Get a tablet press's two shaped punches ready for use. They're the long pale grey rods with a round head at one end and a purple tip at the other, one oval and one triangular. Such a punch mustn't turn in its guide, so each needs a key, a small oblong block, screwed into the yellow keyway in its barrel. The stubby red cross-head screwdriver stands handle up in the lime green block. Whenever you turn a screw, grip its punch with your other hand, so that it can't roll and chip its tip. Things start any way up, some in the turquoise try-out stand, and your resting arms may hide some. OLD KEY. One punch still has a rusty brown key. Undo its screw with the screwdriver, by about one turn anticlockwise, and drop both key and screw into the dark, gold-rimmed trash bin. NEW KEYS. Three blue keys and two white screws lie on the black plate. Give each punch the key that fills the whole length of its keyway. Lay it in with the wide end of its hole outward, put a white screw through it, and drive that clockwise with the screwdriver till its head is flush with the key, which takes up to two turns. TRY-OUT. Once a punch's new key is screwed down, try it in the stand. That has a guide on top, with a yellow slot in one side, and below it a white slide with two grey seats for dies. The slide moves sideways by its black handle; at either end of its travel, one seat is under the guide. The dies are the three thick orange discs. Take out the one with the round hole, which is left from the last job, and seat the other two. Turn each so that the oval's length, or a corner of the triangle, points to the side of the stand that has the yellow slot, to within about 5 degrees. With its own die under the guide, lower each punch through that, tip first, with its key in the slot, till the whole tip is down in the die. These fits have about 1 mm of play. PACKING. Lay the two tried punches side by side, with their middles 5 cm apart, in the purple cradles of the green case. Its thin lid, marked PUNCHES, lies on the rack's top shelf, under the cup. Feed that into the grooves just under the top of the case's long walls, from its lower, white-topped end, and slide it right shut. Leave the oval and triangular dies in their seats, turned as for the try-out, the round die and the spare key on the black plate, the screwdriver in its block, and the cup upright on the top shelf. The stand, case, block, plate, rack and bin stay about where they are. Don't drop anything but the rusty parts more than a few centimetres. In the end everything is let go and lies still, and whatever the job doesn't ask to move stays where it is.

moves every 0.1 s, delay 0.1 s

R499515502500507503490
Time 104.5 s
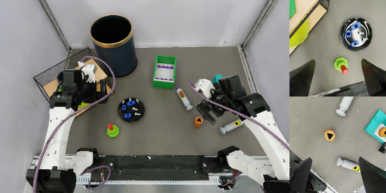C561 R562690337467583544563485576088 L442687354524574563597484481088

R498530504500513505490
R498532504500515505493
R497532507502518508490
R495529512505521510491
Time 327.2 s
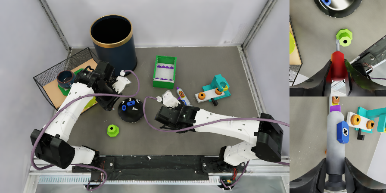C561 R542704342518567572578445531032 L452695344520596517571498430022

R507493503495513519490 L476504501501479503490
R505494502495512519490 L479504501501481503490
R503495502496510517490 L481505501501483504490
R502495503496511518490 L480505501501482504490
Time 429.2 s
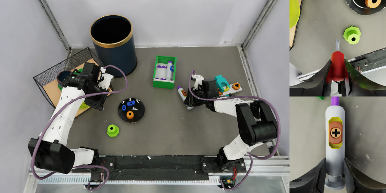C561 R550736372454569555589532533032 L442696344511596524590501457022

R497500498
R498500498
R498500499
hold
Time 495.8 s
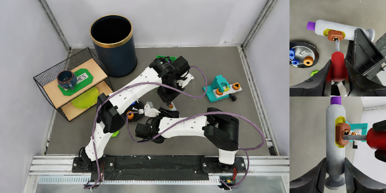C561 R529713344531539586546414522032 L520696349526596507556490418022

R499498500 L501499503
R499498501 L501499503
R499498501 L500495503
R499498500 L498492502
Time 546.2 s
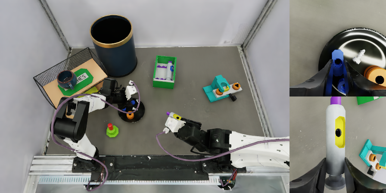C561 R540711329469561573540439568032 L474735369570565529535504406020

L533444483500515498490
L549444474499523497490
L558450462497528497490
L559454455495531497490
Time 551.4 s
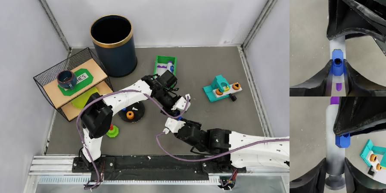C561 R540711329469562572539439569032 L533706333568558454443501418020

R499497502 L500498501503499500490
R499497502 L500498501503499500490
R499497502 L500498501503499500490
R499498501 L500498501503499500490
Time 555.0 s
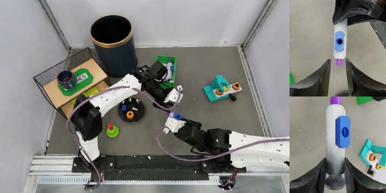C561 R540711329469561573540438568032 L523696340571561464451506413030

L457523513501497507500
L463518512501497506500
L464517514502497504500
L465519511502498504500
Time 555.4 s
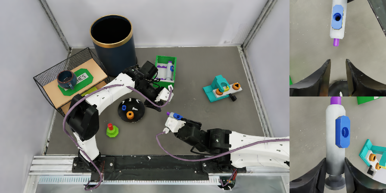C561 R540711329469561573540438568032 L512702345569565468455503411030

L461523512502498504500
L468519511502498504500
L467520513502498504500
L467521511502499504500
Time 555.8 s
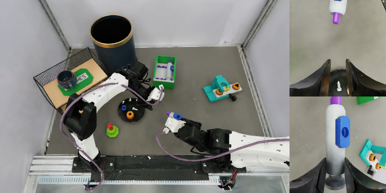C561 R540711329469561573540438568032 L503708349568567471458503409030

L463526512501498504500
L468522510501499503500
L468523511500499503500
L469523511500500503500
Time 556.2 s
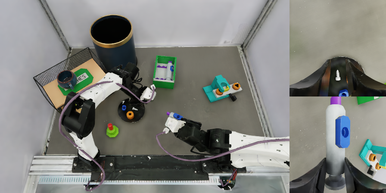C561 R540711329469561573540438568032 L494714354568569475462504408030

L467527511499499504500
L467529509497499505500
L473530504496500505500
L480528500496501504500
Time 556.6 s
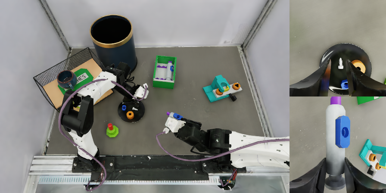C561 R540711329469561573540438568032 L486719359567571479465505407030

L483525497495501503500
L486523497496501503500
L488520499496501502500
L489519498497501502500
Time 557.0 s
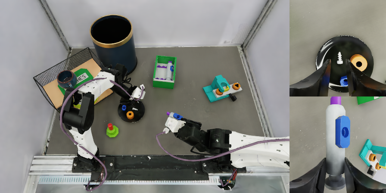C561 R540711329469561573540438568032 L482723360566572478465504407030

L490518498496500502500
L490518498496500502500
L490518498496500502500
L491516497496501502500
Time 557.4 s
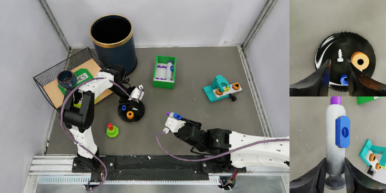C561 R540711329469561573540438568032 L481725361566572478465504406030

L493514496496501502500
L494512495496501502500
L495511494496501502500
L495510494496501502500
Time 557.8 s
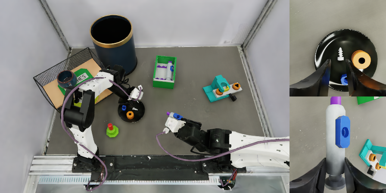C561 R540711329469561573540438568032 L480726361566572478465504406030

L495510494496500502500
L495509494496500502500
L496507495497500501500
L498503498
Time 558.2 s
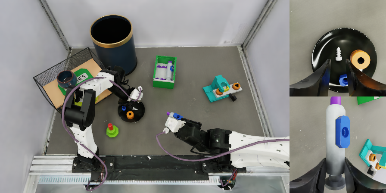C561 R540711329469561573540438568032 L479728360565572476465501406030

hold
hold
hold
hold
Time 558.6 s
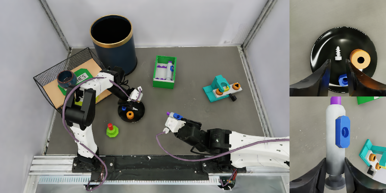C561 R540711329469561573540438568032 L479729360565572476464501407030

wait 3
L500504499
L500510500500499500500
L500514500500498500500
L500515502
L501513506502497500500
L501511507502497500500
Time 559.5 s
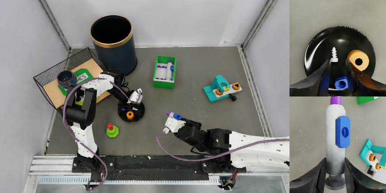C561 R540711329469561573540438568032 L478733358565572475464499407030

L501511507502497500500
L501511506502497500500
L501510506501497500500
L501507506501497500500
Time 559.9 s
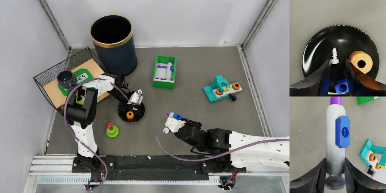C561 R540711329469561573540438568032 L478735359565572476466499406030

L501504506
L500503505
L500502505
L500502504
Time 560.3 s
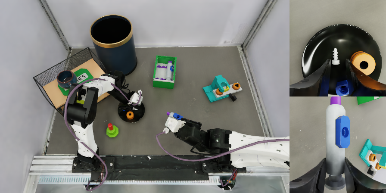C561 R540711329469561573540438568032 L478736359565572476466499406030

L501501504
L501501503
L500501502
hold
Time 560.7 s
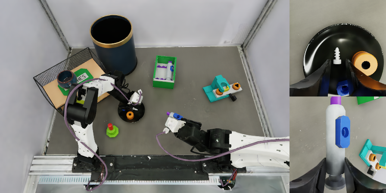C561 R540711329469561573540438568032 L478736360566572478468500405030

hold
L500500500500500500470
L500500500500500500470
L500500500500501500481
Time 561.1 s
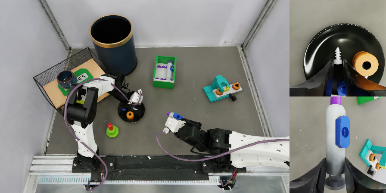C561 R540711329469561573540438568032 L479736360566572478468500405013

L500500500500501500487
L500500499500501500487
L500500500500500500487
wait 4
L501484499
L502468499499499501490
L510458497494494503490
L518449497490489505490
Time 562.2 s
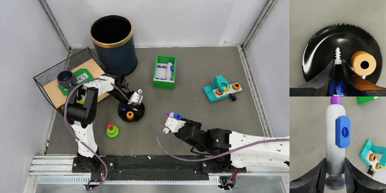C561 R540711329469561573540438568032 L478734360565573477469497405013

L524451494487485507490
L528457488483483509490
L526464485480481510490
L524467486480480511490
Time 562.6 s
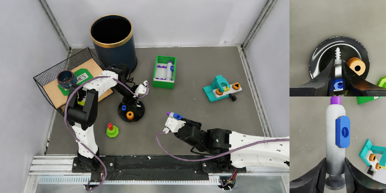C561 R540711329469561573540438568032 L485724359563574476483483403013

L523470487480479511490
L523473487479479512490
L523477486478479512490
L522479487478478512490
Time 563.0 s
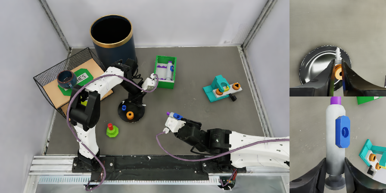C561 R540711329469561573540438568032 L492717357560576474503465407013

L521479486479478512490
L521477487480478512490
L522477487480479512490
L522477488480479512490
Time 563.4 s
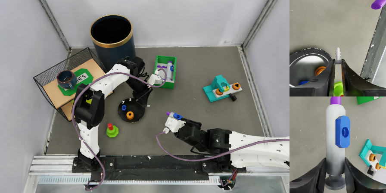C561 R540711329469561573540438568032 L497712353557577470526449418013

L521479487480479512490
L520479487481479512490
L520479486481479513490
L520478487482479513490
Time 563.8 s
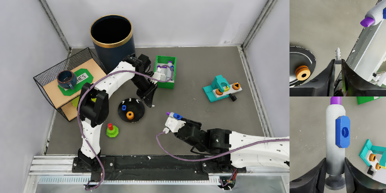C561 R540711329469561573540438568032 L503708351554577467547439436013

L520479487482478513490
L520480487482478513490
L519481487482478513490
L520481488482479512490
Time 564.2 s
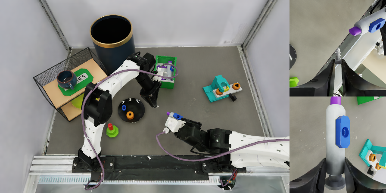C561 R540711329469561573540438568032 L508705348552578464566437458013

L519482487482479512490
L519481487483479512490
L519481487483479513490
L520481487483479512490
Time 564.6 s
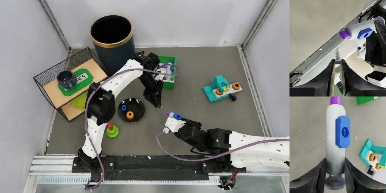C561 R540711329469561573540438568032 L513701346550578462580442486013

L520482487483478513490
L519483486482478513490
L520483487482478513490
L521482487483479512490
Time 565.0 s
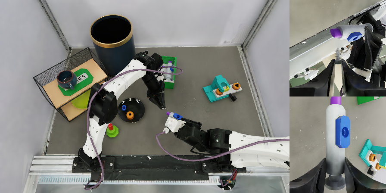C561 R540711329469561573540438568032 L516699344548578459587451509013

L521483487483479512490
L520483486483479512490
L521483486482478512490
L521483486482478512490
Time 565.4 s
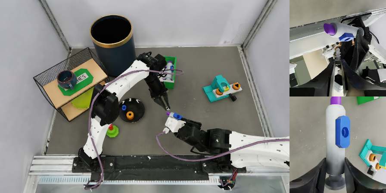C561 R540711329469561573540438568032 L521697341546578457588466533013

L522482486482478511490
L522482485482478511490
L523484485482478511490
L523487485483480510490
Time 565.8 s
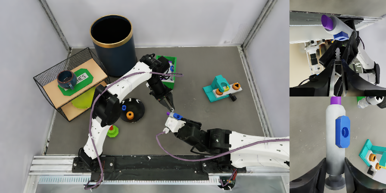C561 R540711329469561573540438568032 L525696338545577455582484554013

L519488487486484507490
L514492490490490503490
L510496492494494500490
L507500493496497499490
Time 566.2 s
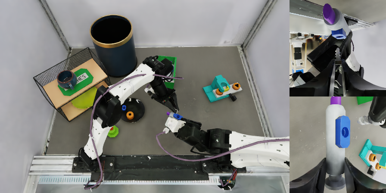C561 R540711329469561573540438568032 L528696337544576453575497566013

L507501493497498498490
L508499493498499497490
L508499493499499496490
L507496493499500496490
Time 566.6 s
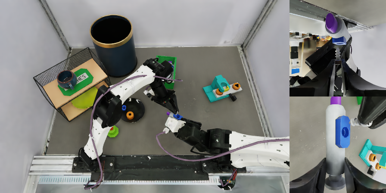C561 R540711329469561573540438568032 L528700337544576452574500567013

L507492493500501496490
L507488493500501495490
L507487493500501495490
L507488493500501495490
L507487492500501496490
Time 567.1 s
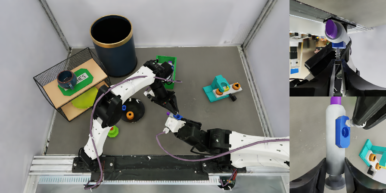C561 R540711329469561573540438568032 L529701337544576452574500568013

L506488493500501496490
L504489495500500497490
L501490498
L499491501
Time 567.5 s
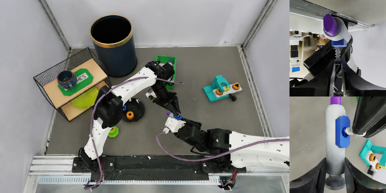C561 R540711329469561573540438568032 L531700335545575451574499567013

L499493501
L498497501
L499501501
L499503501
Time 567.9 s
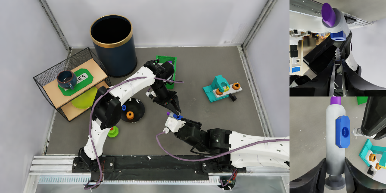C561 R540711329469561573540438568032 L531697334547574452574497567013

L499503501
L499503501
L499503501
L499503501
L499503501
L499502501
L500502500
L500502500
L501505501497501501490
L501507503494501501490
L502509505491501501490
L503508504492501501490
L502505503494501500490
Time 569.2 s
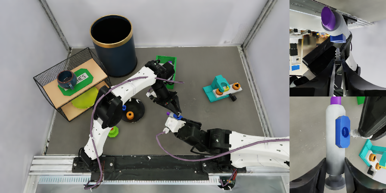C561 R540711329469561573540439568032 L531699335546573449574501567013

L500500501497501500490
L501497500
L501498501
L501498501
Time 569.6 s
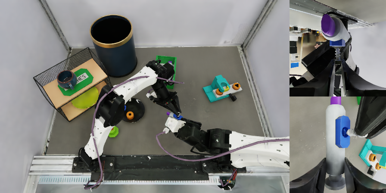C561 R540711329469561573540439568032 L531700335545572448574502567013

hold
L500502501
L499503500
L499502501
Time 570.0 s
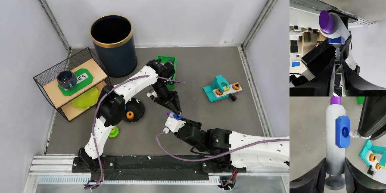C561 R540711329469561573540438568032 L531700335545571446575503566013

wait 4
L501503499
L501507499
L501507499
L501510498
L501512498
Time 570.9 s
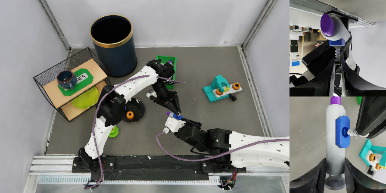C561 R540711329469561573540439568032 L531700335545571446575503566013

L501512498
L502512498
L502512498
L501512497
